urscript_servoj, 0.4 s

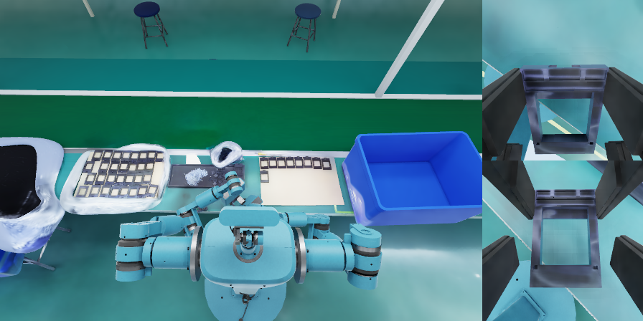R joints 128 -95 4 102 12 -83 -130, 344 41 54, 40 41 -82, 71 -71 -1, 66. L joints -111 -106 153 -94 -14 117 -115, 378 75 42, 0 -1 -100, 71 -71 1, 51. Camera -166 12 1403, 51 2 -86, 2 -100 -1
servoj([2.2316, -1.6591, 0.0718, 1.7783, 0.2101, -1.4522, -2.2659]) # right
rq_move(22) # right
servoj([-1.9447, -1.8565, 2.6753, -1.6482, -0.2379, 2.0473, -2.0082]) # left
rq_move(74) # left

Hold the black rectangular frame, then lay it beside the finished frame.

servoj([2.2287, -1.6592, 0.0652, 1.7675, 0.2059, -1.4456, -2.2665]) # right
rq_move(26) # right
rq_move(113) # left
